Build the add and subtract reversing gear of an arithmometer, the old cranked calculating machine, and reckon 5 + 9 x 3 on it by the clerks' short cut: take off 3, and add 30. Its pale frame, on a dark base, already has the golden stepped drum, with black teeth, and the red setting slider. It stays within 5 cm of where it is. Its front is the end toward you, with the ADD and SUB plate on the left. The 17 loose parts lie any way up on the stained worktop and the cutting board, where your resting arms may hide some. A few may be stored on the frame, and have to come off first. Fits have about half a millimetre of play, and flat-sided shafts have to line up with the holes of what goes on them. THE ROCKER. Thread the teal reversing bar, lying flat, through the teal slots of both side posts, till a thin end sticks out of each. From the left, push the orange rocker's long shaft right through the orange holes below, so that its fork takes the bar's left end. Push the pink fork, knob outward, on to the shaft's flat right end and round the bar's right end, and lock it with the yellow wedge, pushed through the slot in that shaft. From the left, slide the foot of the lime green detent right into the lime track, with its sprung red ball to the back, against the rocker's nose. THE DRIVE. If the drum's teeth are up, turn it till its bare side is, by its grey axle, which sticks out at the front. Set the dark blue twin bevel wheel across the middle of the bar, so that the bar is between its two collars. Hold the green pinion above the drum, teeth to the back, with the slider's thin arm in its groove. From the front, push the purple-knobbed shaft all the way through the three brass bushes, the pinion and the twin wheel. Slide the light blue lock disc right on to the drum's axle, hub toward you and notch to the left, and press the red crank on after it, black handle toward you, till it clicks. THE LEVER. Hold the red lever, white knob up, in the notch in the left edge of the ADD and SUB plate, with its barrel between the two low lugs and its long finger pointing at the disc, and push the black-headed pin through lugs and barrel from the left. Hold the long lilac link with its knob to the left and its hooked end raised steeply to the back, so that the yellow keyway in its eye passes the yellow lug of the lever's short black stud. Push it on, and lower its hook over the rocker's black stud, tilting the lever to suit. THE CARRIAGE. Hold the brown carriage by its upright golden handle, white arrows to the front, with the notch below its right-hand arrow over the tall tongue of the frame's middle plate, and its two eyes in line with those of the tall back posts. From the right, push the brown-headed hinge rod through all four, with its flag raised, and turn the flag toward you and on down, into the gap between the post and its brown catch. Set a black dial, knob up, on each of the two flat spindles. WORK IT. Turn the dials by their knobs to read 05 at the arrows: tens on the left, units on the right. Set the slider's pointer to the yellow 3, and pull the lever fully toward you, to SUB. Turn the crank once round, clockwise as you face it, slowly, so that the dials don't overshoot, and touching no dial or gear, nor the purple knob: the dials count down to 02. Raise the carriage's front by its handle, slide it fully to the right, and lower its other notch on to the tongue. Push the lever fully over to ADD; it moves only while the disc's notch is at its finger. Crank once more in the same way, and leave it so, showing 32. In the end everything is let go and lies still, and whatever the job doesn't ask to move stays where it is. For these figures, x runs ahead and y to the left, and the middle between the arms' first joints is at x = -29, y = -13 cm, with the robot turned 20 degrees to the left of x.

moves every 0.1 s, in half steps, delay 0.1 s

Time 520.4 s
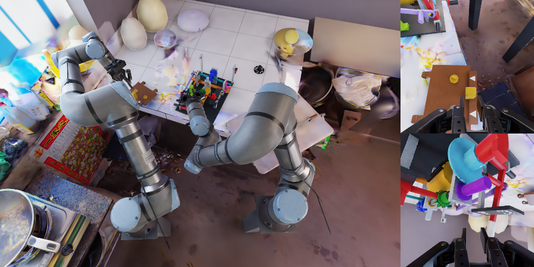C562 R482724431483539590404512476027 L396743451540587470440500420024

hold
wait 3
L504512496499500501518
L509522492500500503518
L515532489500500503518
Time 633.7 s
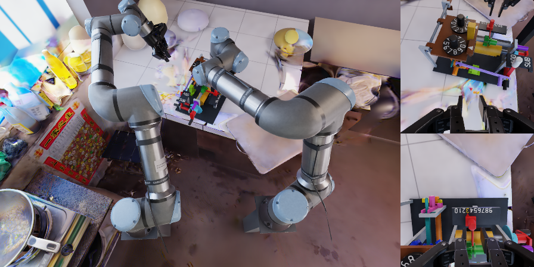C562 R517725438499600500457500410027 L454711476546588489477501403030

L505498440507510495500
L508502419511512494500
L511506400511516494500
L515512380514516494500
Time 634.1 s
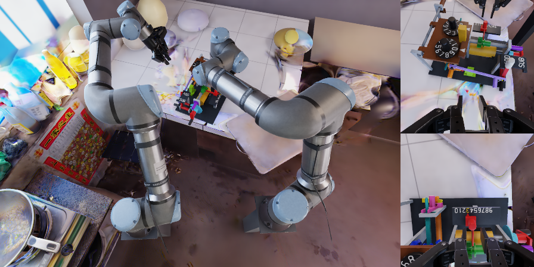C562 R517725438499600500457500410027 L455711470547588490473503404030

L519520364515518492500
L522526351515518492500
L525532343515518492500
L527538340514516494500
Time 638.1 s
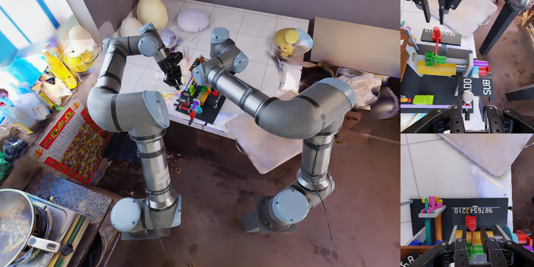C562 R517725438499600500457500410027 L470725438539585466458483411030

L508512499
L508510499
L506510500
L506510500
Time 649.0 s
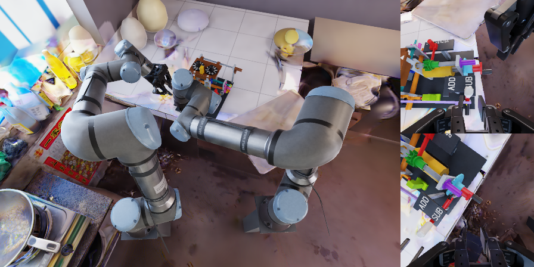C562 R473722399490597523520525405027 L461720427553585495459520411027

R486498480504492501500
R492498491
R497498495
hold
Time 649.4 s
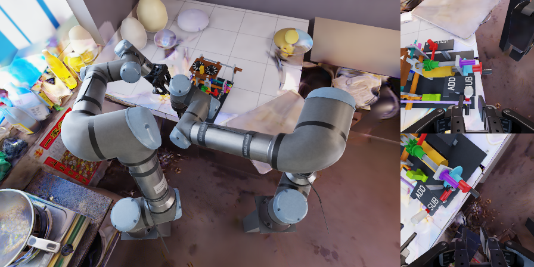C562 R470722395488596525525527407027 L461720427553585495459520411027

hold
hold
R502504504
R501516508503492500500
R501536514507482501500
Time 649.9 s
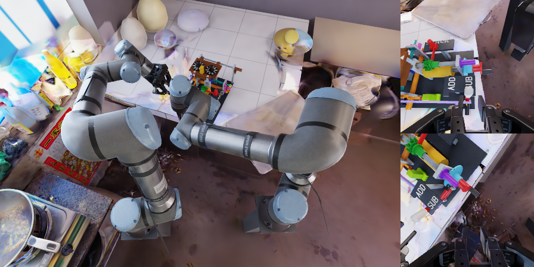C562 R470722395488596525525528407027 L461720427553585495459520411027

R504558520511470502500
R506580524517460502500
R514594526523450501500
R521604527527442500500
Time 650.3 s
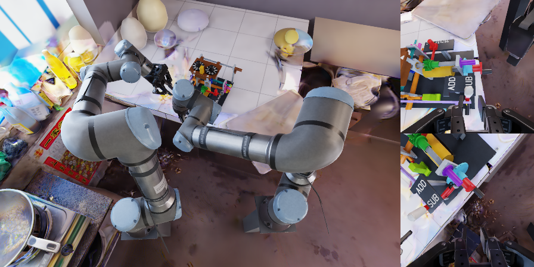C562 R470727397484595528535532412027 L461720427553585495459520411027

R531606525532436497500
R541604520535434496500
R551598515538434493500
R556588509538438493500
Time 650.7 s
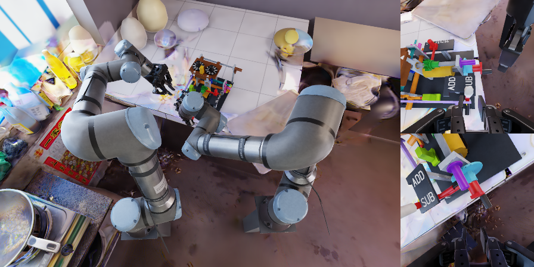C562 R473738399477591534553541426027 L461720427553585495459520411027

R560576505538442493500
R558562501535450494500
R552548498529460494500
R541534499521470494500
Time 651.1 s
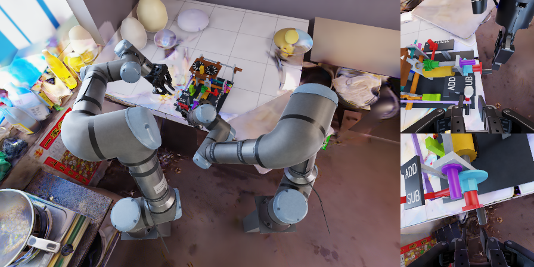C562 R480749400468585542572550452027 L461720427553585495459520411027

R528522498514482496500
R517514499508490497500
R510508501504494498500
R506506500
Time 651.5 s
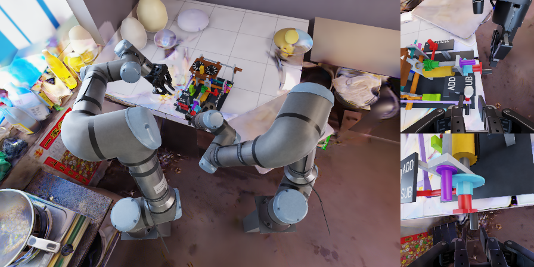C562 R483751400465582545577552463027 L461720427553585495459520411027

R504506501
R501504501
hold
hold
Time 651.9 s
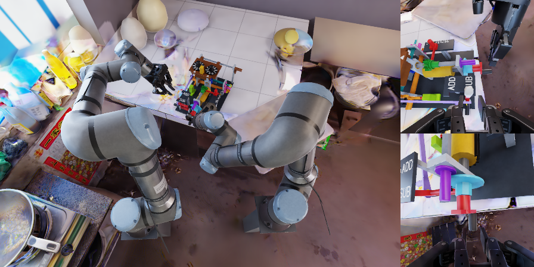C562 R484752400465582545577552464027 L461720427553585495459520411027

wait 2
L506492508497494503500
L512486513493486507500
L520478520491478510500
L523478523491476510500
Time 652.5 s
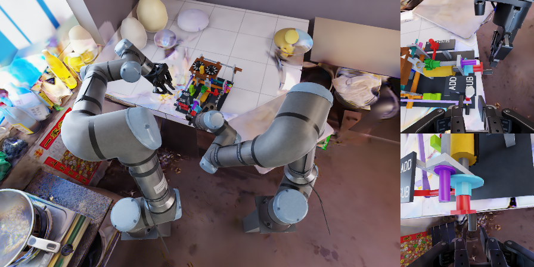C562 R484752400465582545577552464027 L461719427552585495461519410027

L526478525488474511500
L527478527488472511500
L529476528488470511500
L527480524489472509500
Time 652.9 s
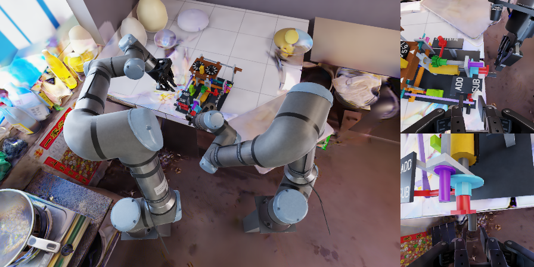C562 R484752400465583545577552464027 L464716430548587497470513406027

L528480525491470510500
L528482525491468510500
L530482529491466510500
L526486525491472508500
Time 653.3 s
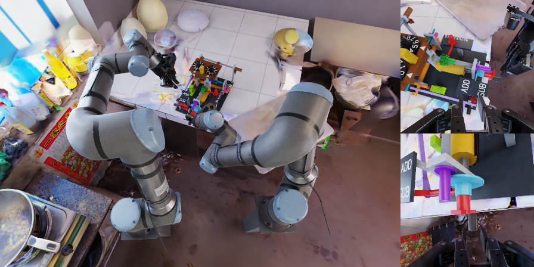C562 R484752400465582545577552464027 L467714433545589499482508402027

L527486527491470508500
L529488528491468508500
L530488529491464508500
L525492523493472507500
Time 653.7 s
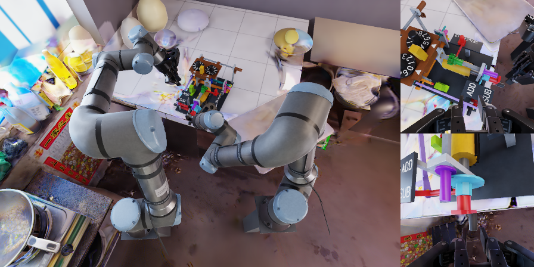C562 R484752400465582545577552464027 L471712436542591501494503400027

L527494524495470506500
L528494525495468506500
L530496529495464506500
L533496532495460506500
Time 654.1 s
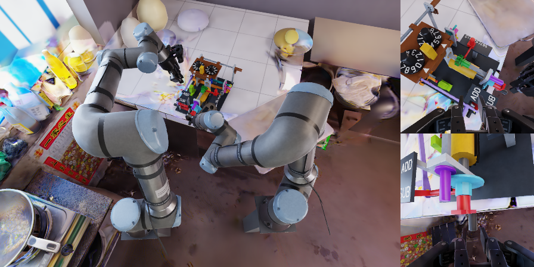C562 R484752400465582545577552464027 L474711439539592504507501400027

L535498533495458506500
L535498533496458504500
L536500535496458504500
L536500535496456504500
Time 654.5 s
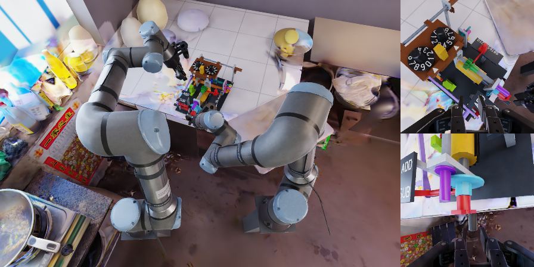C562 R484752400465582545577552464027 L477711443536593507522499402027

L535502533496458504500
L535502533496456504500
L535502533496456504500
L535502533498458506500
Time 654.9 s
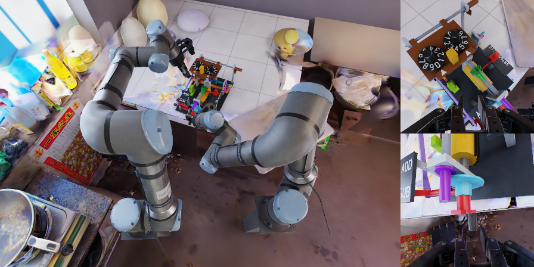C562 R484752400465582545577552464027 L482711447532594513541498409027

L536502535498456506500
L536502535498456506500
L535502533496458504500
L535502533496458504500
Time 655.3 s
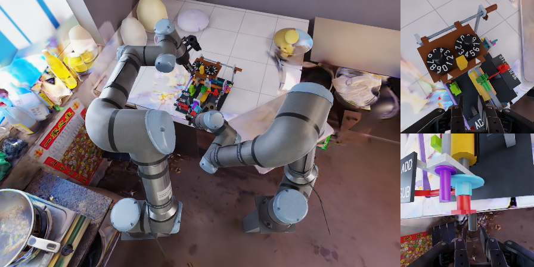C562 R484752400465582545577552464027 L486711451527595517557498418027

L532502531497460503500
L530502529497464503500
L527502527497468503500
L524502524497470503500
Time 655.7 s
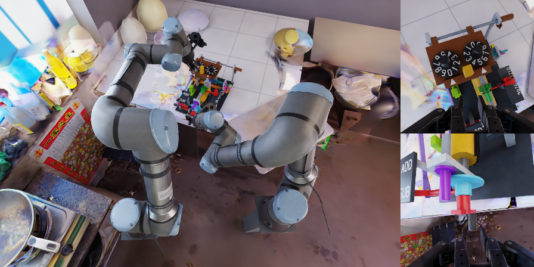C562 R484752400465582545577552464027 L489711455523595519569498427027

L524502521497472503500
L521502519499474504500
L519502517499478504500
L518502516499480504500
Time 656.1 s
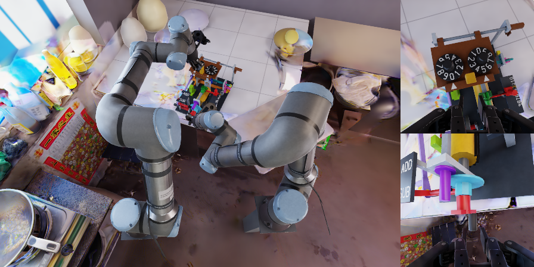C562 R484752400465582545577552464027 L492711458519596521578498438027

L516502515499482501500
L513502512499484501500
L512502511499486501500
L510502509499486501500
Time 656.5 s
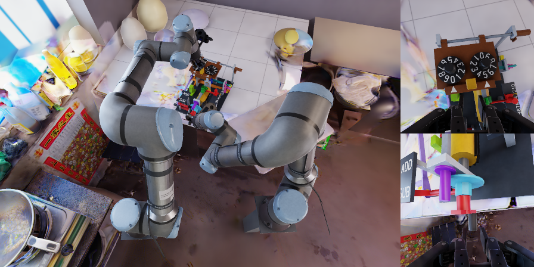C562 R484752400465582545577552464027 L494711459516596522583499444027

L509502508499488501500
L509502508499488501500
L509502508499490501500
L507502507499492501500
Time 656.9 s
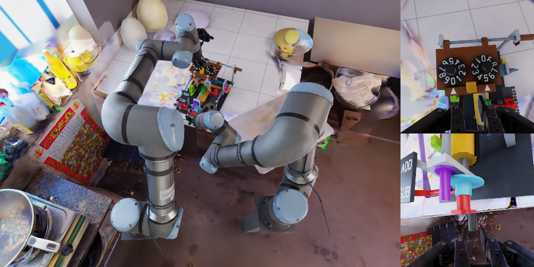C562 R484752400465582545577552464027 L495711461514596523586499448027

L509502505499492501500
L509502505499492501500
L509502505499492501500
L506502505499492501500
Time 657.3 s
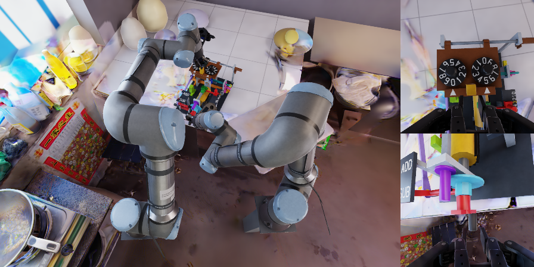C562 R484752400465582545577552464027 L496711461513596523587500451027

L506502505499492501500
L506502505499492501500
L506502505500492500500
L507502504500492500500
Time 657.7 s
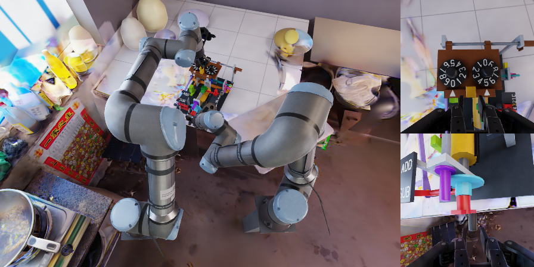C562 R484752400465582545577552464027 L497711462512597523589500454027

L507502504500492500500
L506502505
L504502504
L503502503
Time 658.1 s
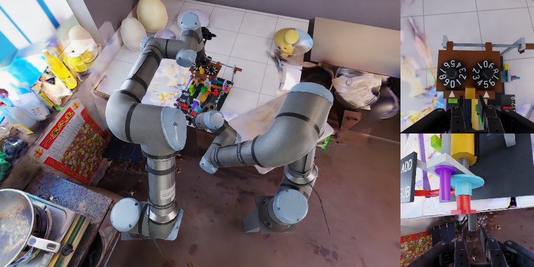C562 R484752400465582545577552464027 L497711463511597524590500457027

hold
hold
hold
R497508503
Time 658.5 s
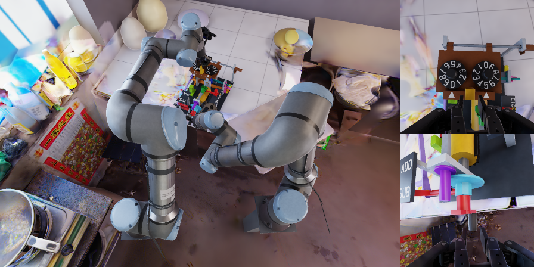C562 R484752400465582545577552464027 L498711463511597524591500458027

R496514507
R494518510
R492520512
R492520512
R494520510
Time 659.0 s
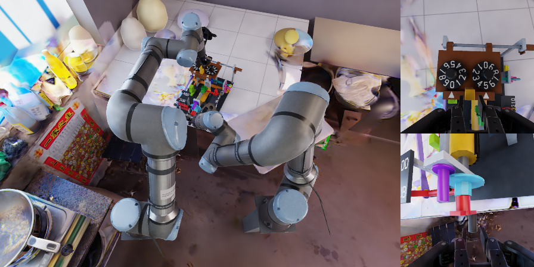C562 R483754401465582545577552464027 L498711463511597524591500458027

R494518510500500497500
R496514507
R496512507
R496512507
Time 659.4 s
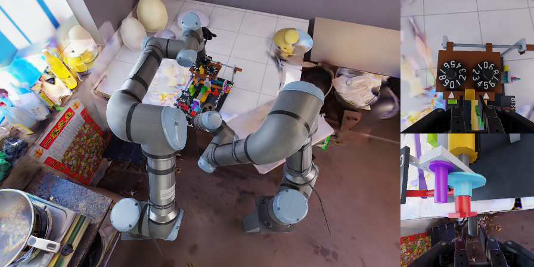C562 R482756402466583545578552464027 L498711463511597524591500458027

R496512507
R496512507
R498510506
R498510506
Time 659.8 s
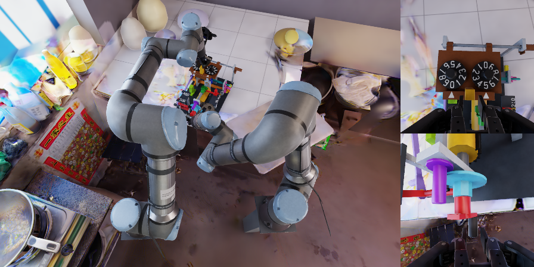C562 R482757403466583545578551464027 L498711463511597524591500458027

R498508506
R498508506
R498508506
R499508504
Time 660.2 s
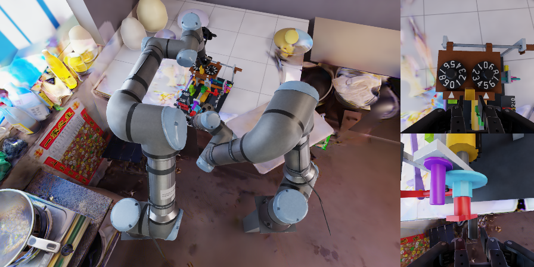C562 R482758404466583545578551464027 L498711463511597524591500458027

R499508504
R499506504
R497506503
R496506504
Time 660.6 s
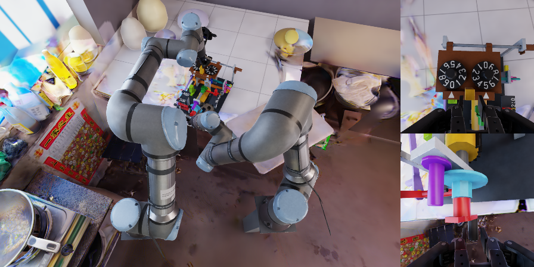C562 R481759404466583545578551464027 L498711463511597524591500458027

R496506504
R496508504
R499506504
R500506503
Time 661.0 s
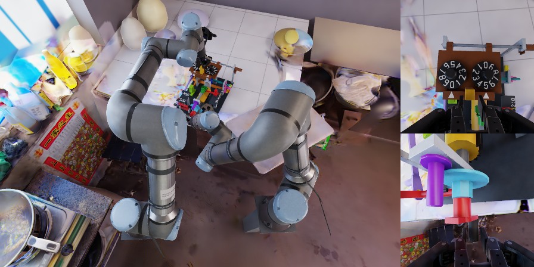C562 R481760404466583545578551464027 L498711463511597524591500458027

hold
R499502501500500500473
R499500501500500500473
R500500500500500500473
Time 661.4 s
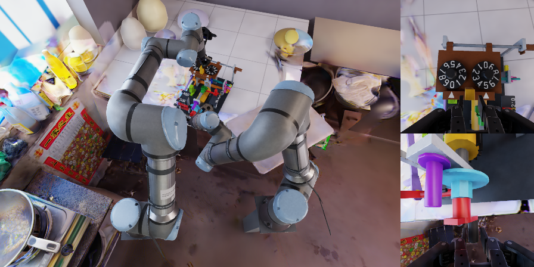C562 R481761405466583545578551464027 L498711463511597524591500458027

hold
R500500500500500500482
R500500500500500500483
R500500500500500500483
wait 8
R490498505
R481496510
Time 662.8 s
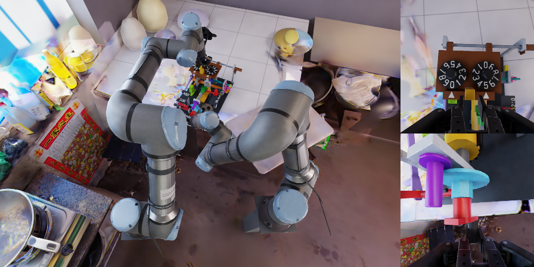C562 R481761405466583545578551464017 L498711463511597524591500458027

R471490514
R466486518
R464478516
R467472516
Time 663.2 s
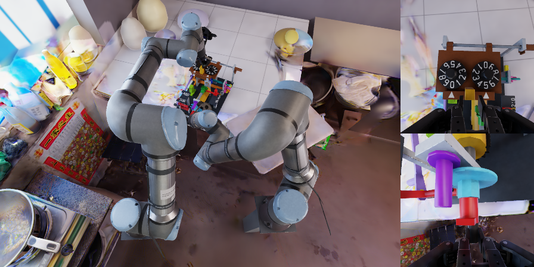C562 R478760406466583544578551464017 L498711463511597524591500458027

R471466514
R475460513
R481454510
R486450506
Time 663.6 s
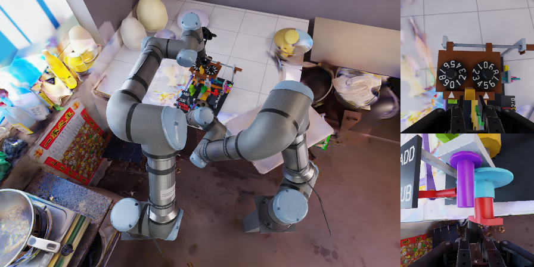C562 R474757408466583544578551464017 L498711463511597524591500458027

R495448503
R501448501
R510450498
R515454495
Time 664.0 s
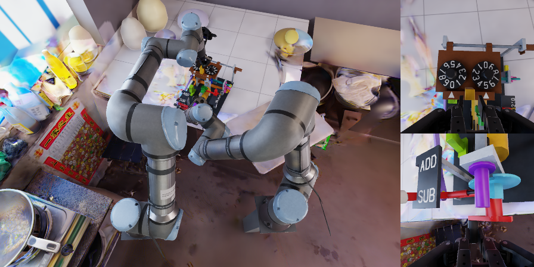C562 R473752408466583544578551464017 L498711463511597524591500458027

R524458492
R529462488
R535468485
R539474484
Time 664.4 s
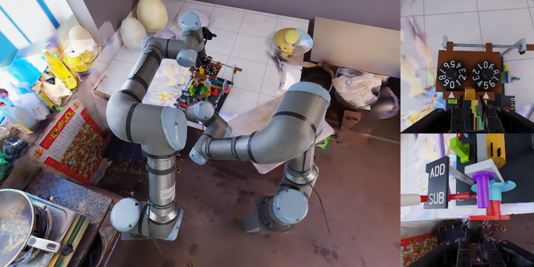C562 R475746407466583545578551464017 L498711463511597524591500458027

R543482482
R546490482
R547498480
R547506480
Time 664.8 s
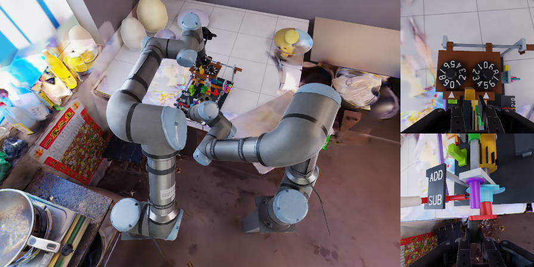C562 R479743405466583545578552464017 L498711463511597524591500458027

R542510483
R537514485
R532516488
R528518490
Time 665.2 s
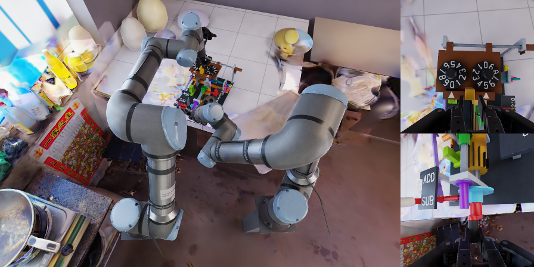C562 R484743403465582545577552464017 L498711463511597524591500458027

R524518492
R521520492
R519520493
R517520493
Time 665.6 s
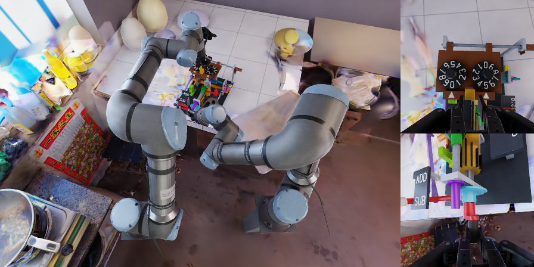C562 R486745402466583545578552464017 L498711463511597524591500458027

R515522495
R514524496
R511524497
R510522498
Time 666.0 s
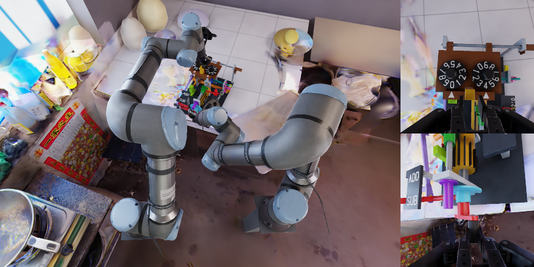C562 R488748401466583544578551464017 L498711463511597524591500458027

R507522498
R506522500
R504524501
R503524500
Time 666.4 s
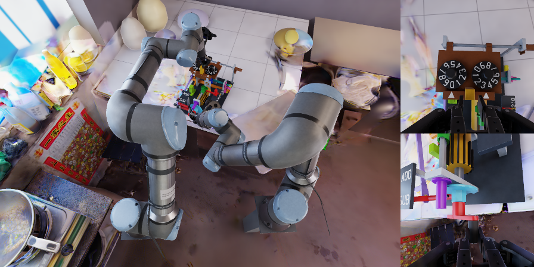C562 R489750401466583544578551464017 L498711463511597524591500458027

R501524501
R499522501
R497522503
R496522504
